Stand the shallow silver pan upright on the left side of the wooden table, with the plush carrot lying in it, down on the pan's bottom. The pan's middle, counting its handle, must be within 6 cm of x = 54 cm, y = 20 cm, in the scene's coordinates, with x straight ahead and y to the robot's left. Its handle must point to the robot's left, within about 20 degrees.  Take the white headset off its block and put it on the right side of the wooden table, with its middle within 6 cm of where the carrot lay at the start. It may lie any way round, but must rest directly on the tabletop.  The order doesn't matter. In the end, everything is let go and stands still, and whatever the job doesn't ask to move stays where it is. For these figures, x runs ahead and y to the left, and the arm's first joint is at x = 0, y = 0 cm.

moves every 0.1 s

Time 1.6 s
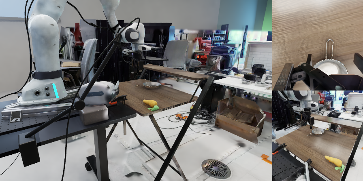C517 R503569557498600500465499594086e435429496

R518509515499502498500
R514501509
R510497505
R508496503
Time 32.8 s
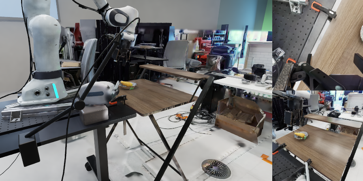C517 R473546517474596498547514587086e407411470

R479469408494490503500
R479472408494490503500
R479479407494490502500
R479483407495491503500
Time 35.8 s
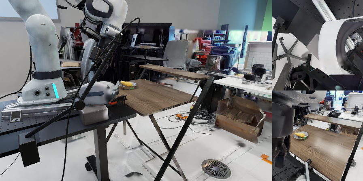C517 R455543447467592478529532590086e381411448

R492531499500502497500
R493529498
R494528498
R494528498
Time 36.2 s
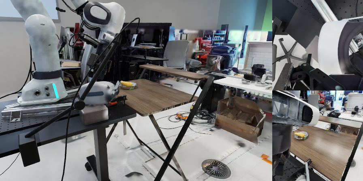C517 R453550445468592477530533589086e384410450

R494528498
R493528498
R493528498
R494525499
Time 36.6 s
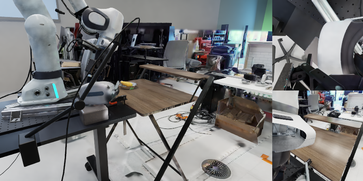C517 R451555444468592477530533589086e389410451

R495522499
R497516501
R498512502
R499509503
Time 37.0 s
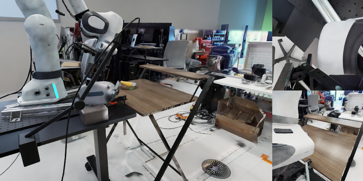C517 R450558443467592477530533589086e392409452

R500507503
R500507503
R500506503
R499506502
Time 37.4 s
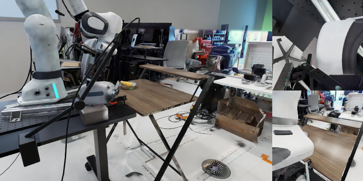C517 R450559444469592478531532590086e392409452

R498504502
R499502501500500499460
R500501500500500500460
R500500500500500500460
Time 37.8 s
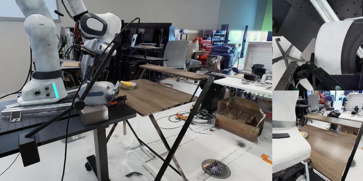C517 R450560444470593478531531590074e392409452

R500499500500500500460
R500499500500500500460
R500499500500500500460
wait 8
R502485501
R505472503
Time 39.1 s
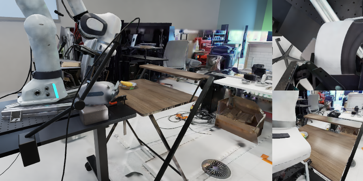C517 R450560444470593478531531590074e392409452

R521455511501500501490
R539441520
R562450531505500501490
R578465538508499503490
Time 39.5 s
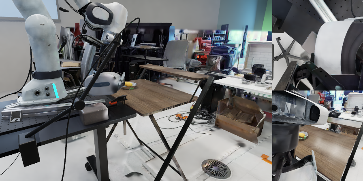C517 R457550447470593479533531589074e387410451

R585487540508498505490
R589505538507497507490
R591521536505497509490
R594530535505497509490
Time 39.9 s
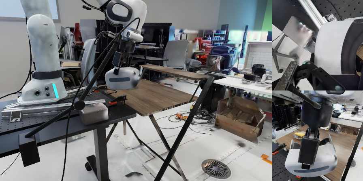C517 R482547459469595490533521592074e408411460

R591533534504497508490
R586532533504497507490
R571530530504497506490
R558526527504497506490
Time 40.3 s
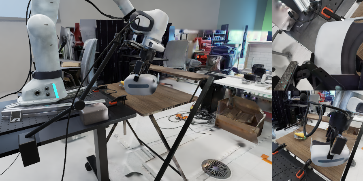C517 R504557466466594492532520593074e432420473

R543526521504498505490
R532526517504498504490
R522526514503499503490
R515526512503499503490
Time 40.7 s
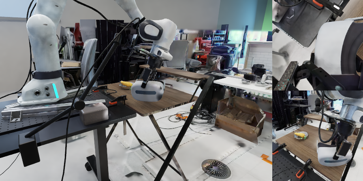C517 R512566469464593493531520593074e443428477

R511524512503499502490
R510522511503498501490
R510518511503498500490
R510515511503498499490
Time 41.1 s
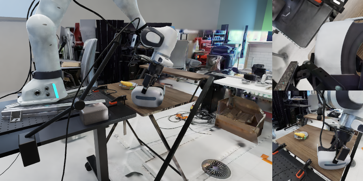C517 R512574469461592492531521593074e448433479

R510511511504499499490
R510507511504499499490
R509503511504499499490
R509501511503499499490
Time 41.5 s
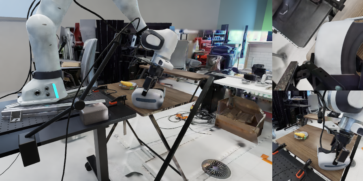C517 R513576469462592493531520593074e449435480

R508501511503499499490
R508501511503499499490
R508501511503499499490
R508501511503499499490
R507501510
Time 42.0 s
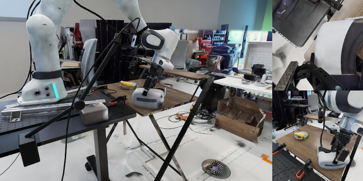C517 R514576470462592494531519593074e450435480

R505501507
R502500503501499500514
R500500501500499501512
R500500501500499501512
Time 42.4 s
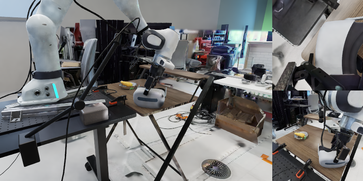C517 R515576472463593495530517594083e450435480

R499501500500500501506
R497502499
R496502499
R496501499
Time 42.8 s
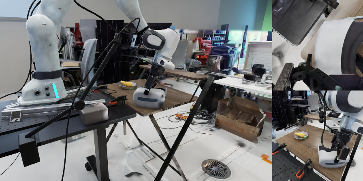C517 R515577472463593495530517594086e450435480

R497500499
R498499499
hold
hold
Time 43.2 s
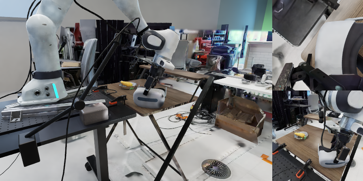C517 R514577472462592495530518594086e450436480

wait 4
R505486500
R511472501
R519453503
R523438504
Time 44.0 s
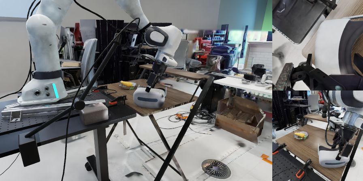C517 R518570472461592496530517594086e449435479

R521439503
R517446501
R509466499
R502483498497500500500
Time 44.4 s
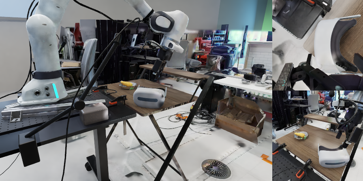C517 R524555474462592498530515594086e446431478

R498495497496500500500
R497499497496500500500
R498499497496500500500
R498499497497500500500
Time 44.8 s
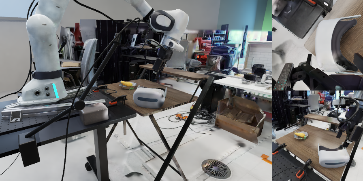C517 R524555473462592496529516594086e446431478

R498500499
R498500501
R498500501
R498500501
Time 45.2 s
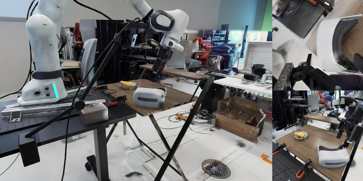C517 R524555473462592495529518594086e446431478

hold
hold
hold
hold
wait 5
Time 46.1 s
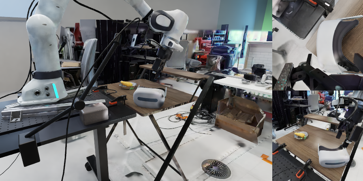C517 R523555473461592495529518594086e446431478

hold
hold
hold
hold
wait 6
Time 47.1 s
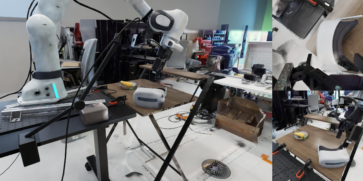C517 R523555473462592495530518594086e446431478

hold
hold
hold
hold
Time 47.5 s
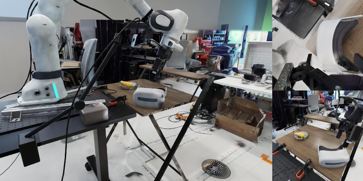C517 R523555473462592495530518594086e446431478

done
